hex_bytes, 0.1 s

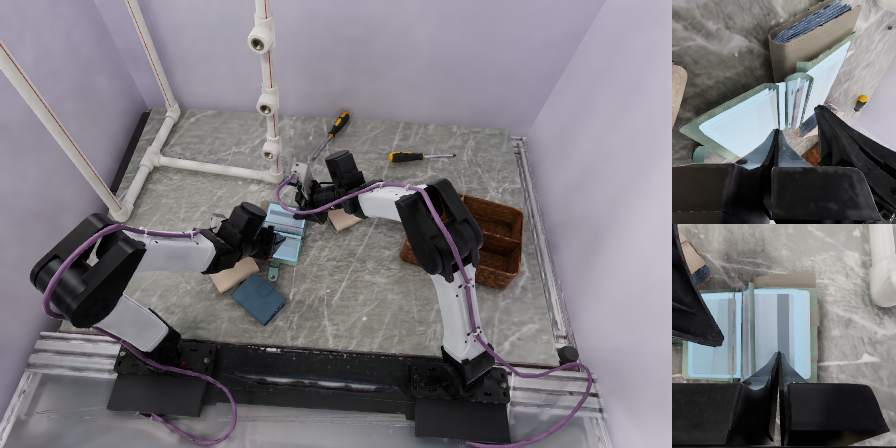R -81 861 551, -86 50 12, 14 0 99, 0. L -120 868 488, 22 75 62, 19 -66 73, 0. Camera 910, 2 85 52, 100 -2 0

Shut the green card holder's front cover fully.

8317F27CA81181783AD47800800800800800800FFF
